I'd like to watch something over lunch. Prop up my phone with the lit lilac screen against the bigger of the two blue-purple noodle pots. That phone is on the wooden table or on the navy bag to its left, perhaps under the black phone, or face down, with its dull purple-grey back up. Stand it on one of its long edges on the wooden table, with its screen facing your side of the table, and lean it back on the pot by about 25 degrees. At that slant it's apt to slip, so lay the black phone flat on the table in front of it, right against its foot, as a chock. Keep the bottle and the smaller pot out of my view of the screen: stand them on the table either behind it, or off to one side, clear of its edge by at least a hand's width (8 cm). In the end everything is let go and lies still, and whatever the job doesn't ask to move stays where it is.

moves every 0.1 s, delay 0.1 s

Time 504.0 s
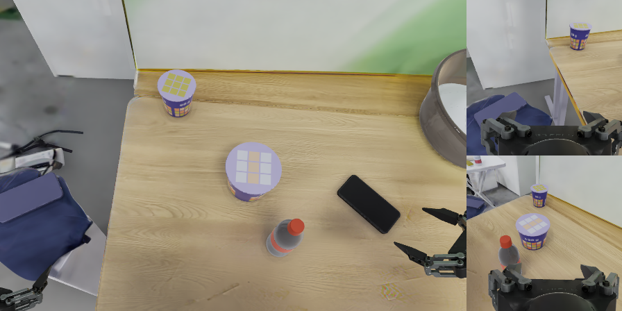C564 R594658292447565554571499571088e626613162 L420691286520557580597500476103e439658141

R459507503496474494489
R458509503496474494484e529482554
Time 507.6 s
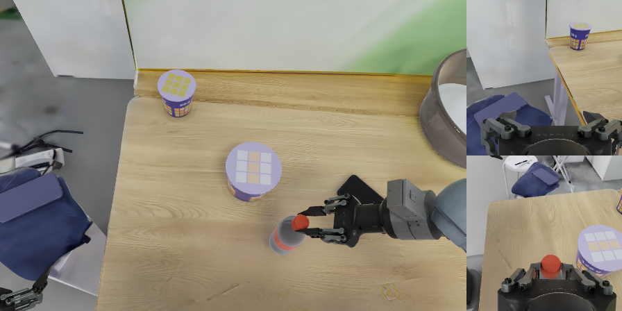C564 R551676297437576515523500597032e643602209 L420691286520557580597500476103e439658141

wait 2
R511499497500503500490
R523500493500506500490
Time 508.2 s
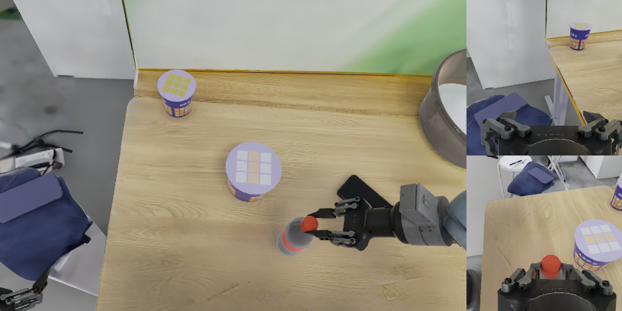C564 R558675296438576519529500596032e643603201 L420691286520557580597500476103e439658141

R559501481500514500490
R562501481500515500490
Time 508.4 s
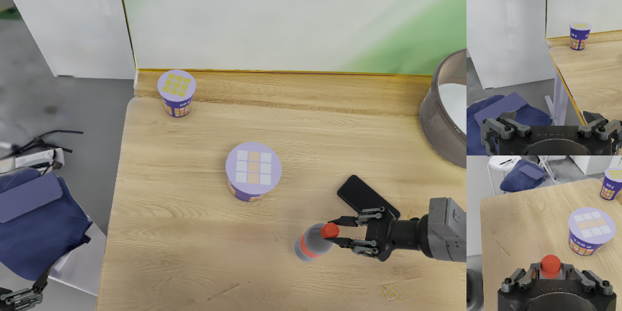C564 R568675292440576524537500593032e640603189 L420691286520557580597500476103e439658141

R558503483500514500490
R552505484500513499490
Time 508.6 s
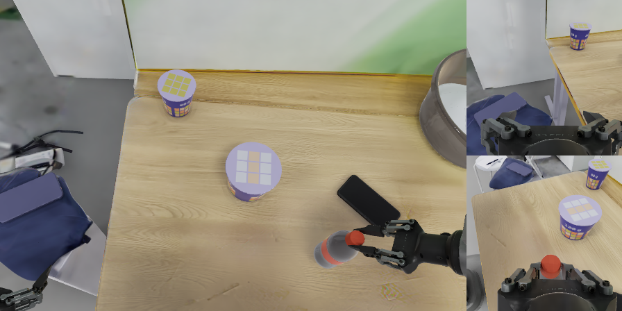C564 R581675289442576530547500589032e636603178 L420691286520557580597500476103e439658141

R532514490500508499490
R517522495499504500490
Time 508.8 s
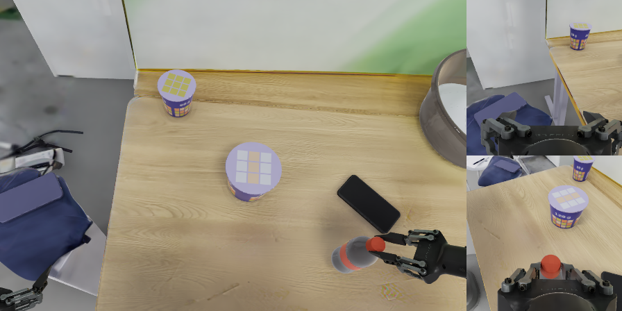C564 R590676287445576535553499585032e633603172 L420691286520557580597500476103e439658141

R505522497
R503518498
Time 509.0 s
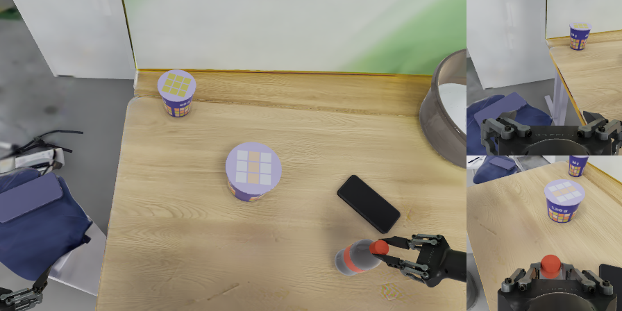C564 R592680286446576536555500584032e633603171 L420691286520557580597500476103e439658141

R501510499
R500505498
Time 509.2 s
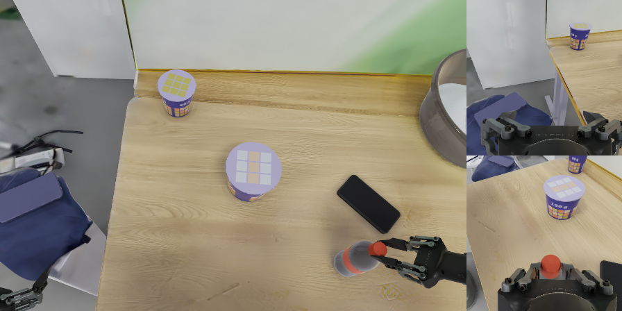C564 R592683286446576536555500583032e633603172 L420691286520557580597500476103e439658141

R501502499500500500530
R501502499500500500530
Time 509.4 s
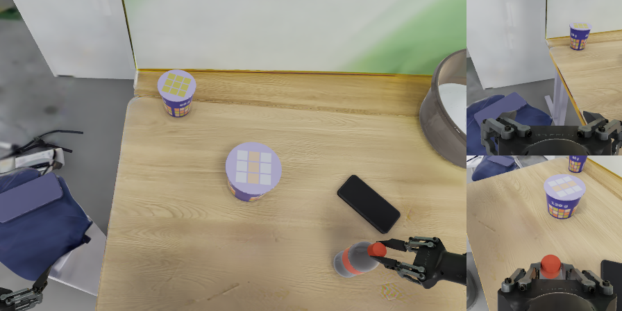C564 R592683286446576535555500583034e633603172 L420691286520557580597500476103e439658141

R501502499500500500524
R501503499500501500507
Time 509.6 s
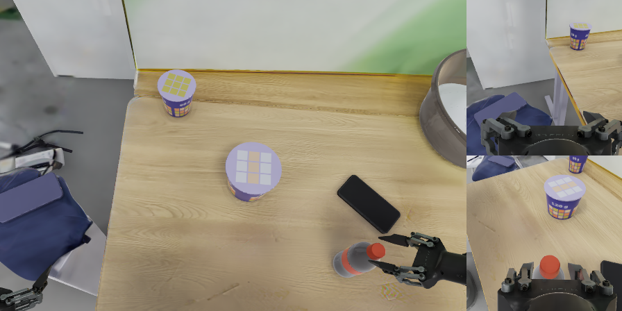C564 R592683286446576536555500584056e633603172 L420691286520557580597500476103e439658141

R501502499
hold
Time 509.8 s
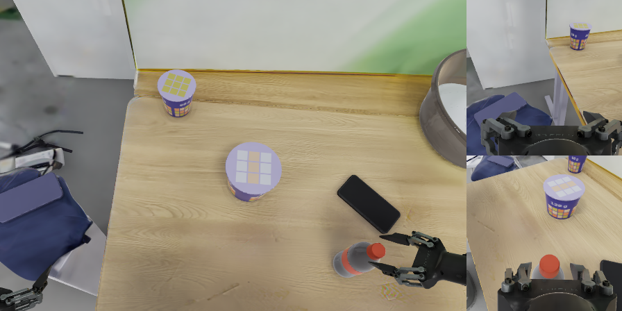C564 R593684286446576536555500583060e633603172 L420691286520557580597500476103e439658141

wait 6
R506490496
R512479492
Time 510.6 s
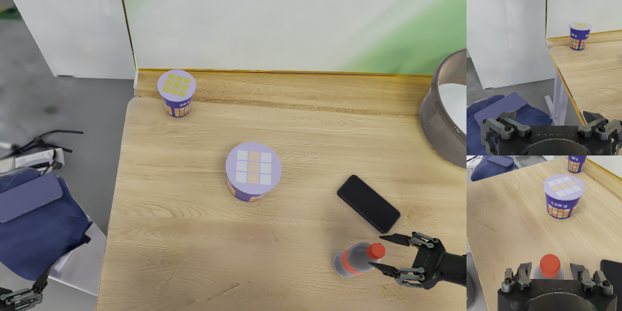C564 R593683285446576536555500583060e633603171 L420691286520557580597500476103e439658141

R534481501500502498512
R551488509499503498512
